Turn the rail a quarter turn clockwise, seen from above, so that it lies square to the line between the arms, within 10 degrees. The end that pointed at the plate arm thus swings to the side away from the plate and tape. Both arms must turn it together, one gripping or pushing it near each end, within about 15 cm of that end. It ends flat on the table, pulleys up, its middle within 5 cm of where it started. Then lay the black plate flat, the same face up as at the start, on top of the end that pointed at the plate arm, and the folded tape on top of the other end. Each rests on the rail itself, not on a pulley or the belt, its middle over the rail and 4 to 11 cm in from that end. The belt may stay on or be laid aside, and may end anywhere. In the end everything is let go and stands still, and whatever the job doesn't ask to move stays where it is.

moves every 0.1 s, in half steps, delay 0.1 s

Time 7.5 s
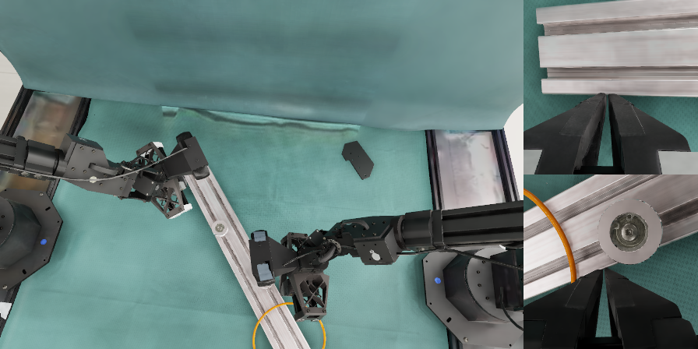C566 R512674260464589471487526596000 L461674324524589539545526414000

R465514465508494506500 L573502545494500490500
R463514467508494506500 L575502541496502490500
R461512471508496506500 L577500534496504488500
R460512475508498506500 L575500527496504488500
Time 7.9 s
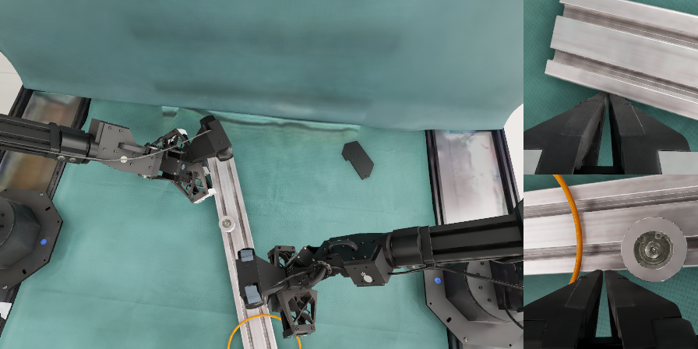C566 R506674255461588473483521596000 L474675331529588537546521413000

R464512481506498504500 L568500519496504490500
R468512485506500504500 L562500515496504492500
R476514490 L550500513496504494500
R478512492 L542498509498504494500
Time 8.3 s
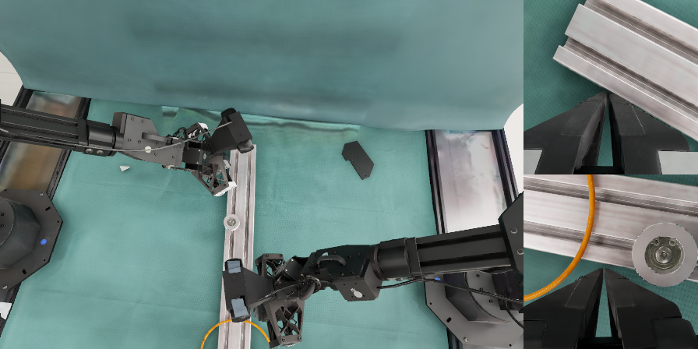C566 R500674252458587476483518597000 L485675334534588534544517412000

R498508492504496500500 L516496506
R516504492 L492490508500500496500
R528476491 L480462508500498498500
R536448491 L472432507
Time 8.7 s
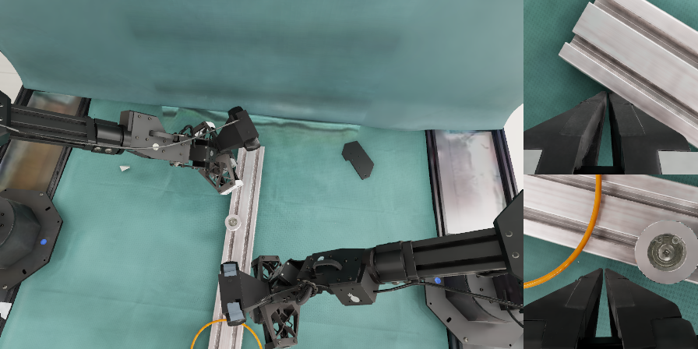C566 R499674252457587477482517597000 L487674334536587533544516412000

R532434493 L474414509
R530434495502494498500 L478414510500496496500
R522464496502494498500 L482444508
R512490496 L490470506
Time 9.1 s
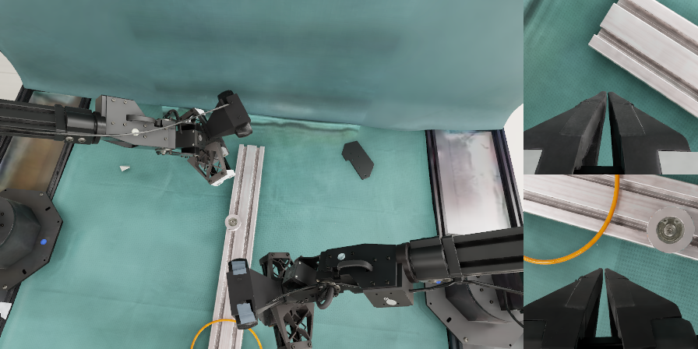C566 R503662251457587477481517597000 L484663335535587534545516412000

R508504496 L494488506
R506506498 L494490506
R506506498 L494490506
R506506498 L496490506
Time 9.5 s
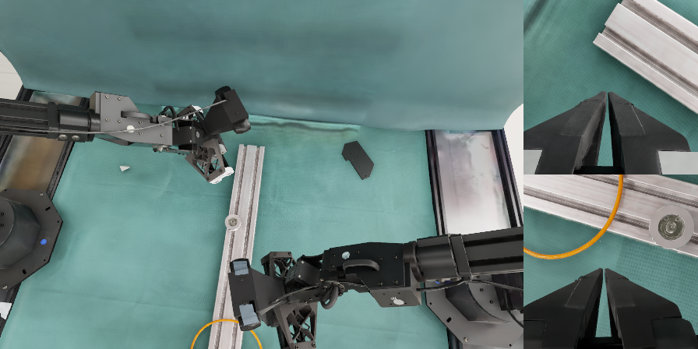C566 R503661251457587476480516597000 L483661335535587534546516412000

R506506496 L496494506
R506506496 L496496502
R502504498
hold
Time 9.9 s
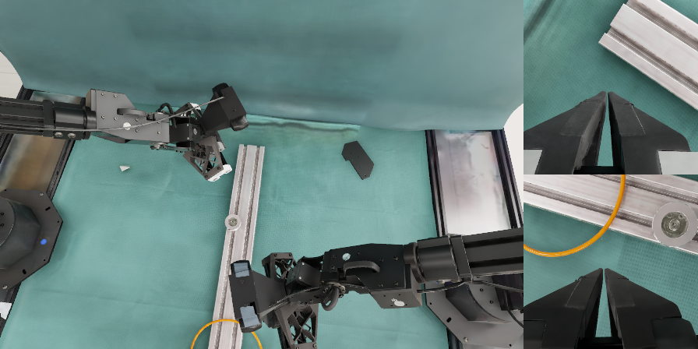C566 R504661250458587476480516597000 L483660335536587534546516413000

hold
hold
R516502516500506496514 L492500500498500502514
R529502533502510494507 L482500498496500504506
R543500553502516492507 L470500499494498506505
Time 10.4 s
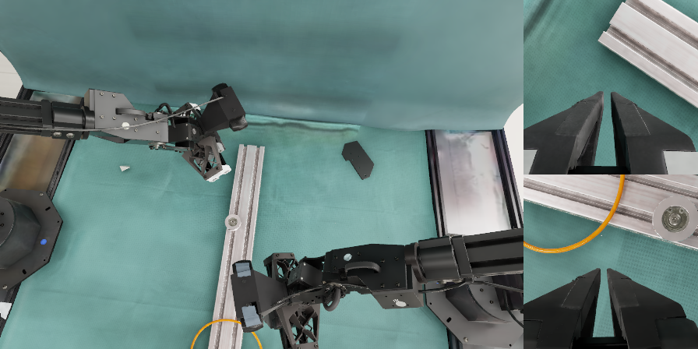C566 R505662251458588477481516597006 L482660335536587534545515412006

R553500565504520490500 L464502497494498506500
R553500565504520490500 L466502497494498506500
R553500565504522488509 L462502497492498506506
R555500567502524488509 L456502495492496506505
